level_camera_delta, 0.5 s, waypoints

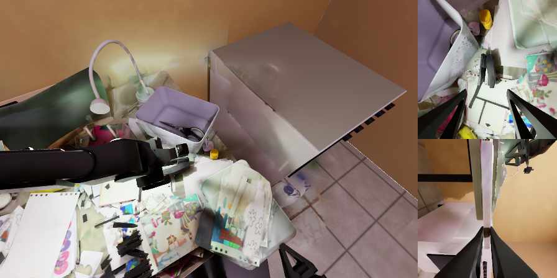R 206 547 -26, -51 4 86, -3 -100 4, 12. L -129 451 179, 17 93 32, 29 26 -92, 72. Base. Camera 565, 0 86 50, 100 -1 0

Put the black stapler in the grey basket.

R500500500500500500488 L507504501500501500501 B500500500
